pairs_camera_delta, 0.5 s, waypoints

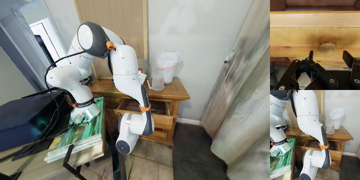R 43 286 663, 29 9 95, 95 4 -30, 73. Camera 371, -10 -88 -46

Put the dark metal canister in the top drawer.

position x=-20 y=-52 z=-37 rotation rx=-0.7 ry=-2.7 rz=-1.1 grip=-1
